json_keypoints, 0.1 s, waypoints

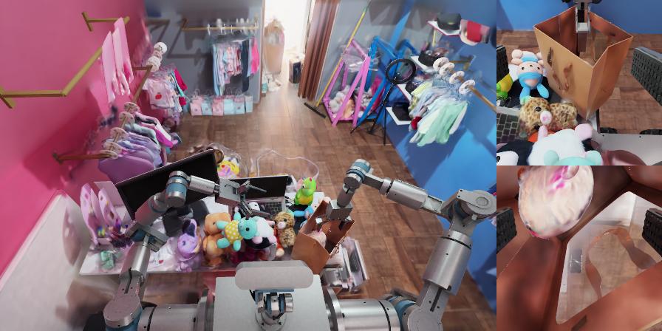R 393 -321 254, -1 0 -100, 6 -100 0, 92. L 399 -31 474, 4 -85 -52, -100 -4 -1, 92. Camera -122 48 1290, 66 -1 -75, -2 -100 -1
{"right": {"points": [393.5, -320.7, 374.3, 389.6, -264.5, 254.4, 396.0, -376.7, 254.3]}, "left": {"points": [394.5, 71.2, 536.9, 343.2, -33.0, 473.3, 455.1, -28.7, 474.8]}}

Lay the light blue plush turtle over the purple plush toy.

{"right": {"points": [395.5, -320.0, 440.4, 391.7, -263.7, 320.2, 398.0, -376.9, 320.5]}, "left": {"points": [393.3, 71.7, 534.4, 340.6, -32.5, 471.3, 453.9, -28.4, 471.8]}}
